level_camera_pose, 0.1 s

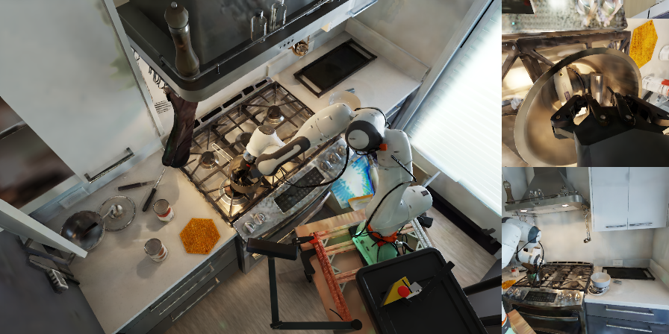R -59 1426 731, -35 91 -21, -78 -41 -47, 39. Camera 1517, 0 87 49, 100 0 0
R485857433465591479422459453039

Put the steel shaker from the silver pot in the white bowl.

R485859432465591479422459453039
